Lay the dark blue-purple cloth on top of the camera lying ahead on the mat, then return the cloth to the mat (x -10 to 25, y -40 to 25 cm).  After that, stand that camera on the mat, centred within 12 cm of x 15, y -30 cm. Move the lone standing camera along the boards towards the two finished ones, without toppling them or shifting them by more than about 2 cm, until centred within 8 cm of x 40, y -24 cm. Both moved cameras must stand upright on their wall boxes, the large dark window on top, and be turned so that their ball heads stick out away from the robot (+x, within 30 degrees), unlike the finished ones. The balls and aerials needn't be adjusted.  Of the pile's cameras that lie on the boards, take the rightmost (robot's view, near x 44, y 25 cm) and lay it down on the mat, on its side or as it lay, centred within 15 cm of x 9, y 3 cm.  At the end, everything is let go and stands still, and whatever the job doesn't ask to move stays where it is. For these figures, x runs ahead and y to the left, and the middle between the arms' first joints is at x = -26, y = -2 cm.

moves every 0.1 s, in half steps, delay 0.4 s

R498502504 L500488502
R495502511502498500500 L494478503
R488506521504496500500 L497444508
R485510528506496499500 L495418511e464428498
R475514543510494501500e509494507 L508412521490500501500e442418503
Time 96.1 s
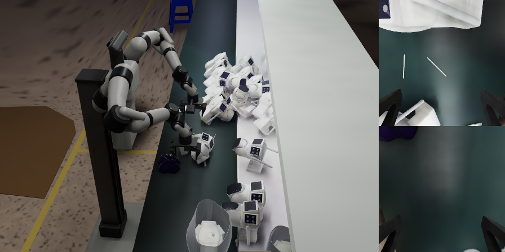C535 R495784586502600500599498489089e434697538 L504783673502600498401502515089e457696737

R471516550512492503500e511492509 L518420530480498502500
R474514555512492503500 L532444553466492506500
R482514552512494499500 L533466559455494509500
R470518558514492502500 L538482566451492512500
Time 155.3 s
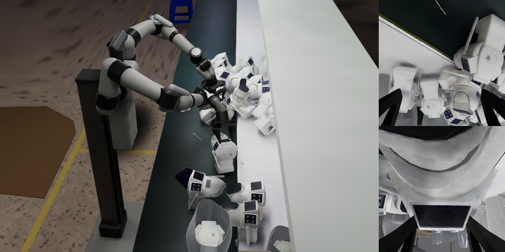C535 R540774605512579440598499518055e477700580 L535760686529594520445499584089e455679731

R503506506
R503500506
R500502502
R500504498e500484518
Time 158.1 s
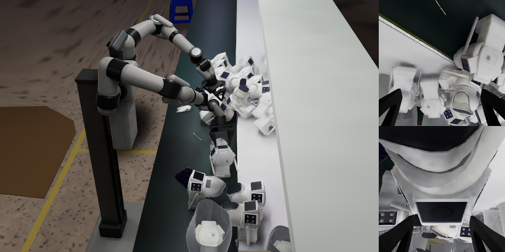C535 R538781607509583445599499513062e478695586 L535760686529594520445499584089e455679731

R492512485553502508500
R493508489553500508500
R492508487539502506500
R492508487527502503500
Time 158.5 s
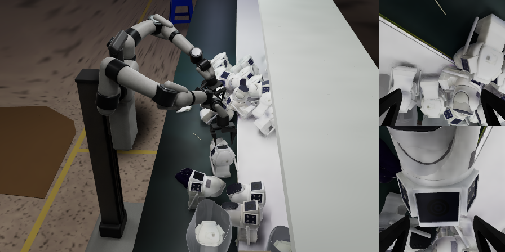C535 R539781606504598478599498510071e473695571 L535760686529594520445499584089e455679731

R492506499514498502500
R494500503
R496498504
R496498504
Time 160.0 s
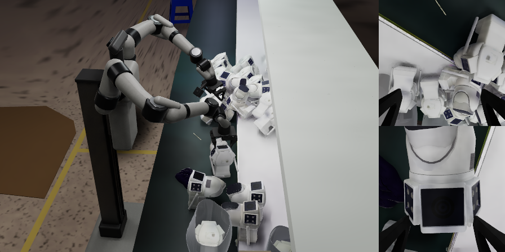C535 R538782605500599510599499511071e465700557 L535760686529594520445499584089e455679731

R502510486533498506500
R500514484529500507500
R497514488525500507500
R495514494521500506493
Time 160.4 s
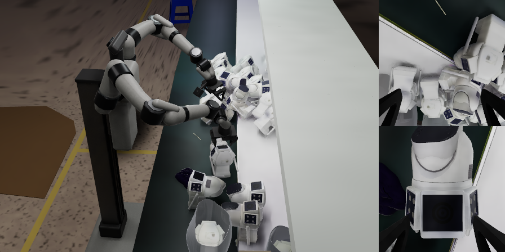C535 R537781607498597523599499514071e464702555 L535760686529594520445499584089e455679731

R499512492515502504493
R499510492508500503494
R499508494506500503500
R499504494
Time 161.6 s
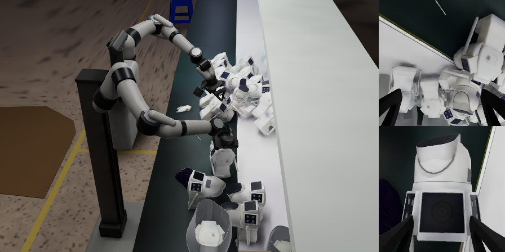C535 R538783606493587549599499515062e461709551 L535760686529594520445499584089e455679731

R500502500500500500460
R500502500500500500460
R500502500500500500460
hold
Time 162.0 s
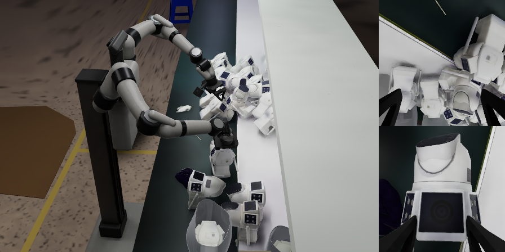C535 R538783606493587549599499515054e461709551 L535760686529594520445499584089e455679731

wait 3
R500496500
R500492498
R500480500
R500468502
R502452502
R505438509
R517440504502512496490
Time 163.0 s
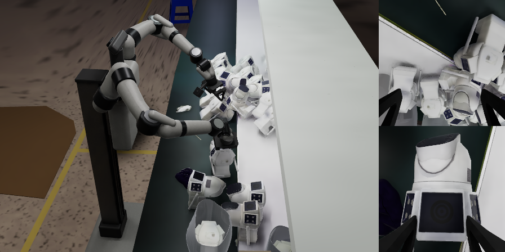C535 R538783605493587549599500515054e460709551 L535760686529594520445499584089e455679731

R527452493502526496490
R539466475499542494490
R545474471499552494490
R549474470499554494490
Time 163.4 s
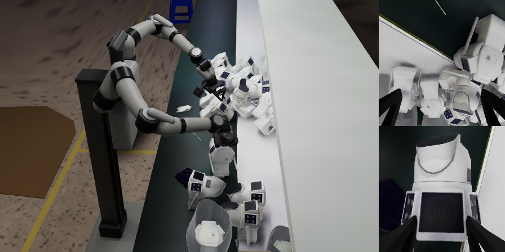C535 R537777605493587549599502511054e459706550 L535760686529594520445499584089e455679731

R549474470502554496490
R547476473502556496490
R547480473502556496490
R545484473500554496490
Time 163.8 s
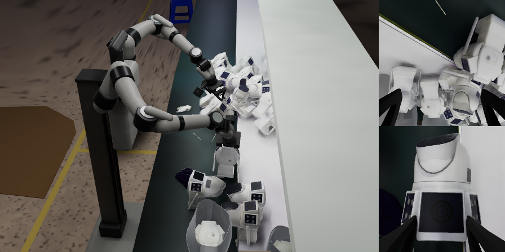C535 R545775597511588547597501475054e458704549 L535760686529594520445499584089e455679731

R548482476502554496490
R549482472500556496490
R549484470500556496490
R545484473502554496490
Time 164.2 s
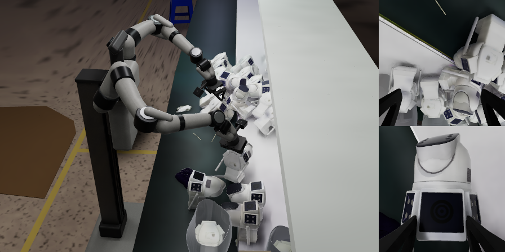C535 R552774589528588539581500441054e459705549 L535760686529594520445499584089e455679731

R546484477502554496490
R545486475500554498490e534552536
R546486477502554498490e535550544
R535492490504540498490
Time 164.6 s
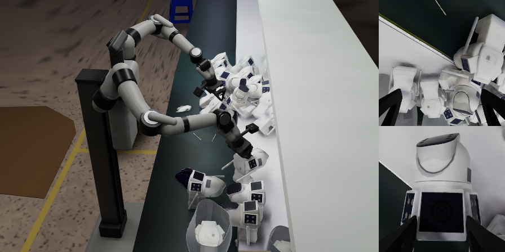C535 R562774580544587521545499411054e464712553 L535760686529594520445499584089e455679731

R528496499502528498490
R521496504502516496490
R518480500495508492490e512414517
R513478494497504494490
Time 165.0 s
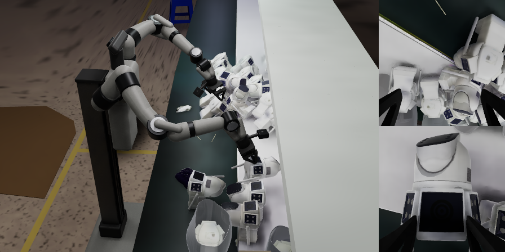C535 R569774571548588502508498400054e469717559 L535760686529594520445499584089e455679731

R511488495
R510492503
R508494499e503478510
R508494499e503474510
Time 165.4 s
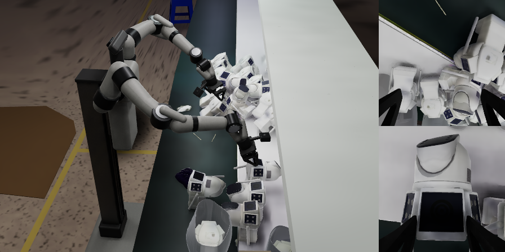C535 R571777572548587500501499400054e472710563 L535760686529594520445499584089e455679731

R506492501
R504494502
R504494502
R504494502e503484508
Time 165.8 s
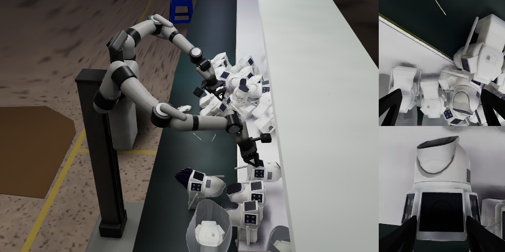C535 R572777572549587500500499400054e472708563 L535760686529594520445499584089e455679731

R504494502e503484508
R504494502
hold
hold
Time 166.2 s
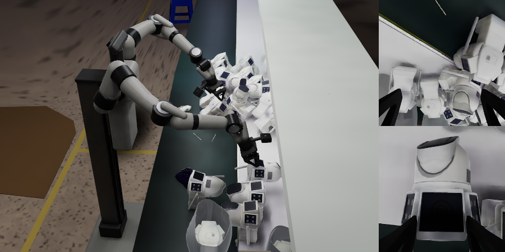C535 R572777572550587500500499400054e473707564 L535760686529594520445499584089e455679731

hold
hold
R502496502
R502496502
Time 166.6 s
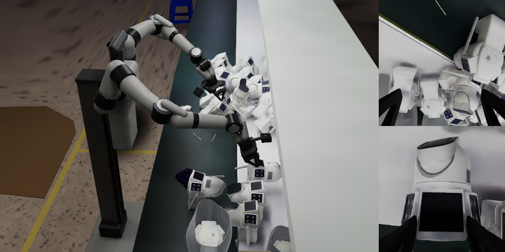C535 R572777572550587499500499400054e473706565 L535760686529594520445499584089e455679731

R502496500
hold
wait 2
R500500500500500500514
R500500498500500500509
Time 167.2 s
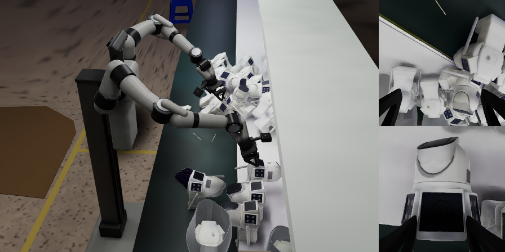C535 R572777572550587499501499400054e473705565 L535760686529594520445499584089e455679731

R500500500500500500508
R496504500
R496506500
R498504502
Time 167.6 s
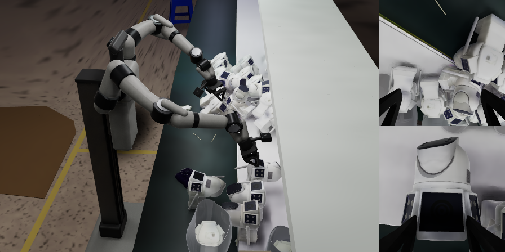C535 R572776572550586499500498400062e473705565 L535760686529594520445499584089e455679731

R498502502
R496500500
R498492500 L508504501502500498500
R498486502 L516508500502502496500
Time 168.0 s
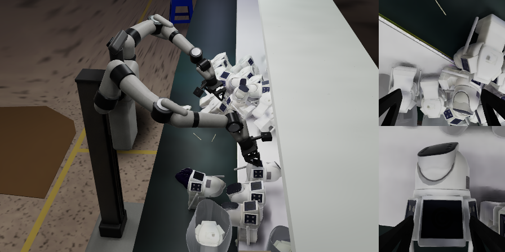C535 R573776572551586499500499400062e473704565 L535760686529594520445499584089e456679730

R492466501e492462501 L536518498505504491500
R486446500e485446494 L554528496507504487500
R473426495500492498500 L575540489508508485500
R457424493498486498500 L589546486510510481500
R422442491496474504512 L597552485510510479500
R400456491497464508512e422422454 L596556481510512481500
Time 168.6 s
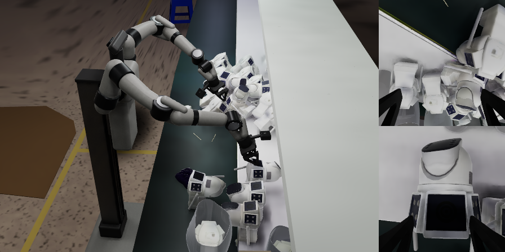C535 R570774573548587500501499400062e471701564 L540762686533592522446499584089e459681729

R394460486497460508515e415422461 L601554483510512481495
R406448484496460504510 L600554481510512479495
R426448486494466501511 L594554481510512479500
R434464485492472503507 L590556480510512481500
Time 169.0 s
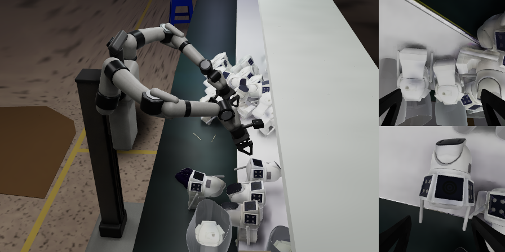C535 R556761574545589509519500402073e460688556 L561772685549583528452499588089e472691722

R452486487494480503505 L576546481508508485500
R471490489494488501500 L560538479505508487500
R487492491494494499500 L538526482503508492500
R496496496 L523520489502504496500
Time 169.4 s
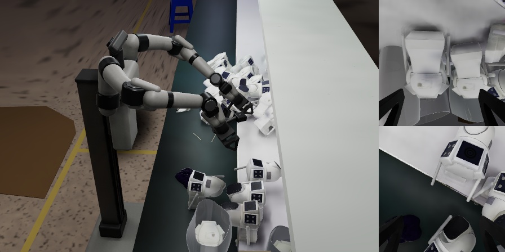C535 R539753574539590519543501410087e446678551 L582781684563571531458498591084e482703712

R500498496 L511508493
R500500496 L503502494
R500500496 L502502496
R500500496
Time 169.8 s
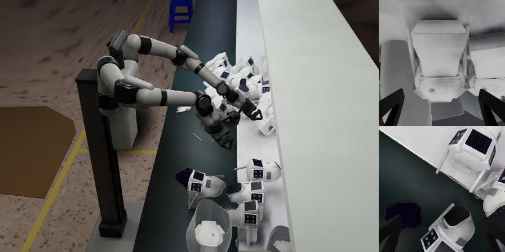C535 R535752573537591520546501411089e442675550 L592786682569566531461497592084e486710704

hold
hold
hold
hold
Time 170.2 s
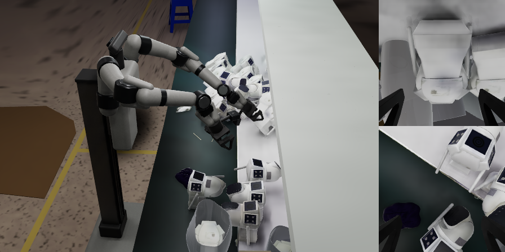C535 R535752573537591519547499412089e442675550 L592786682569566531461498592084e487711703

hold
hold
L500504502
L502508502502500498500
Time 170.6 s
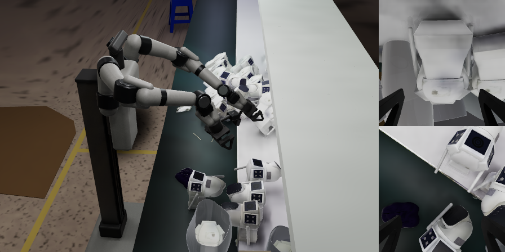C535 R535752573537591519547499412089e442675550 L592786682569566530462498592084e487711703

L504518504501502494500
L506528503501502492500
L507540509501500492500
L509546507503502492500
L510538503501502494500
L512530501500500496500
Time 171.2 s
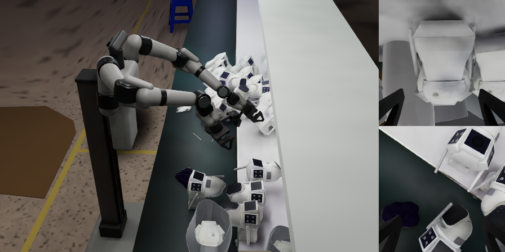C535 R535752573537591519547499412089e442675550 L593789682572563530463498593084e487714701

L514516502
L512510501
L512508501
L512510501
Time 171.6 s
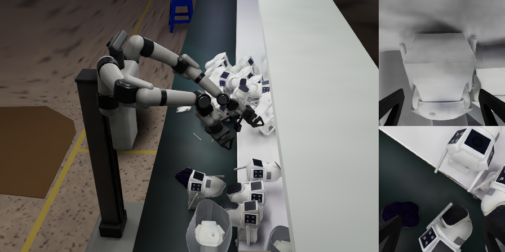C535 R535752573537591519547499412089e442675550 L595798684574560530463498593084e488720698

L510514501
L510512499
L508510497
L506508497
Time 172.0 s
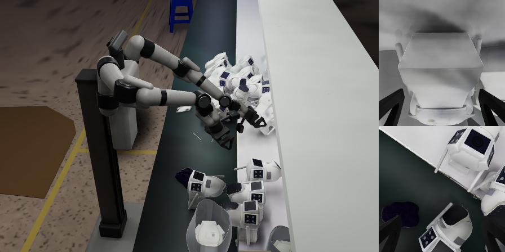C535 R535752573537591519547499412089e442675550 L599799686575558531463499593084e489722693

L504506498
L502504498
hold
hold
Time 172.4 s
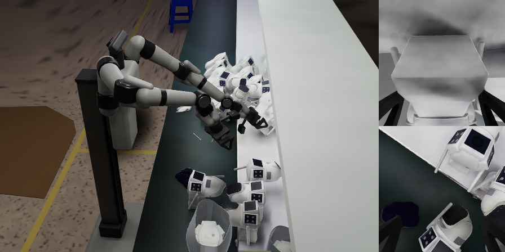C535 R535752573537591519547499412089e442675550 L601800686575559531463499593084e490723688

hold
hold
L500500500500500500460
L500500500500500500460
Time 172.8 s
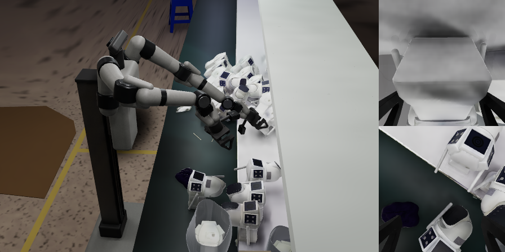C535 R535752573537591519547499412089e442675550 L601801686575559530463499593084e490724687

L500500500500500500460
L500500500500500500460
L500500500500500500460
hold
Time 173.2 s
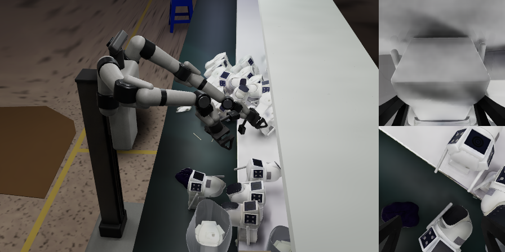C535 R535752573537591519547499412089e442675550 L601801686575559530463499593070e490724687

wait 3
L498496498
L494494499
L487484493
L481478492
L464478488
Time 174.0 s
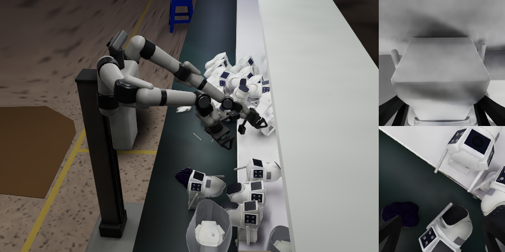C535 R535752573537591519547499412089e442675550 L601801686575559530463499593070e490724688

L454474487
L449474490504502496490
L447476492504504496490
L466476500
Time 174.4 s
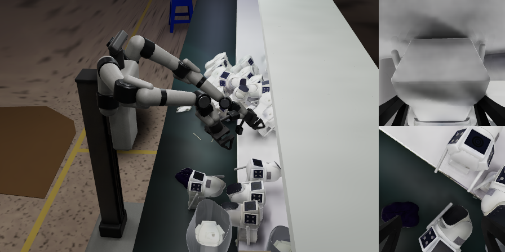C535 R535752573537591519547499412089e442675550 L595801682574561529465499594070e488721695

L465476494500502496490
L454476485499506494490
L456480485502506496490
L456484487502506496490
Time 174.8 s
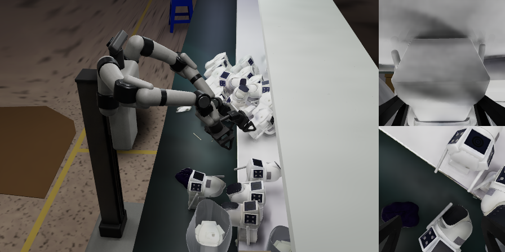C535 R535752573537591519547499412089e442675550 L582801677575561526469498595071e485717705

L452478485501506494490
L456480483502506496490
L456480481502508496490
L453478479501508494490
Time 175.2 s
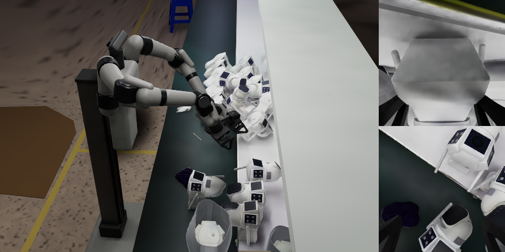C535 R535752573537591519547499412089e442675550 L572800672577561521475499597071e482714710

L458480481501506494490
L456486483502506496490
L452480481500508496490
L456482481500508496490
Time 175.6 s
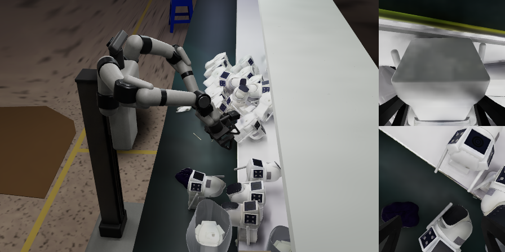C535 R535752573537591519547499412089e442675550 L559800666578560515482499598071e480712713

L458482481502506496490
L451482479501506494490
L455484477500508496490
L455488477500508496490
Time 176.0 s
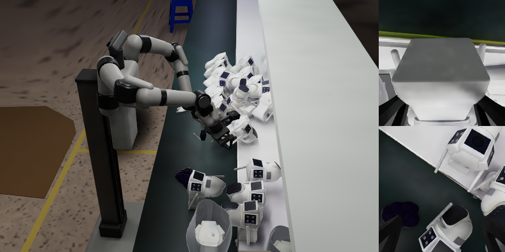C535 R535752573537591519547499412089e442675550 L547800661579561509489499599071e478710715

L453486479499508494490
L460490480500506496490
L462500482500508498490
L463504478500508496490
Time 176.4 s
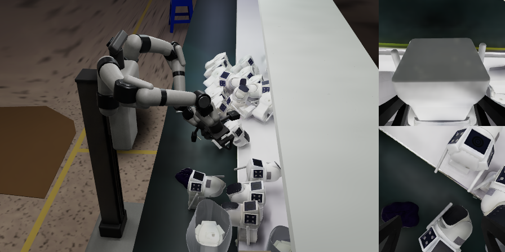C535 R535752573537591519547499412089e442675550 L537800656580560505496498600071e477709716

L451512473498510496490
L444518468498512498490
L453512473498508498490
L465504474e496528500
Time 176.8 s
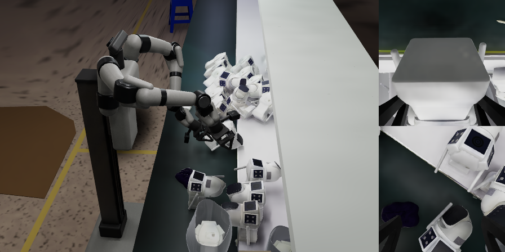C535 R535752573537591519547499412089e442675550 L527801653580560500502497600071e477710716

L482496482e493522507
L482498484
L487496493
L485496490
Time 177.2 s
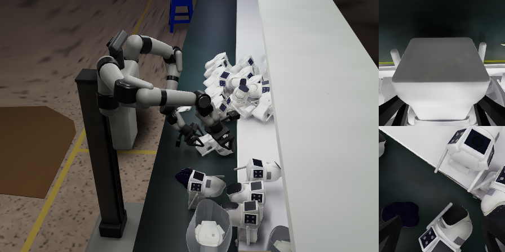C535 R535752573537591519547499412089e442675550 L516806648580559494509498600071e477715715

L487496489
L487496489e493514509
L487496491e491516511
L491496493
